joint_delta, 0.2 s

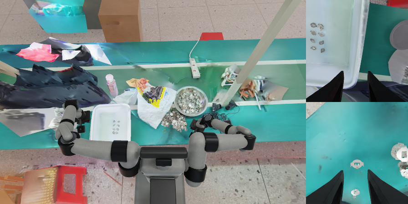R joints -41 69 -74 -104 -49 -19 -47, 310 -271 39, 0 0 -100, 52 86 -1, 33. L joints -71 80 -78 -78 -90 -66 7, 302 490 239, 0 0 -100, -17 99 0, 32. Camera -159 29 1352, 48 2 -88, 0 -100 -2

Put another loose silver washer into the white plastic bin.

R503501499499495505507501 L499501500499501500499502
